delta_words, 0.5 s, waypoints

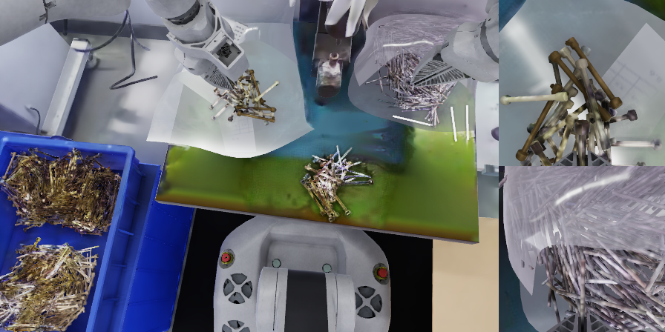R 267 641 375, -31 93 20, 87 37 -34, 2. L -99 652 394, 14 99 8, -70 16 -70, 4. Camera 734, -9 95 31, 100 9 0

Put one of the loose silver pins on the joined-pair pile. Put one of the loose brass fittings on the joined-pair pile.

R up 21 near 15 tipaway 1 cw 1 close 2 L left 3 up 20 near 16 ccw 1 close 4
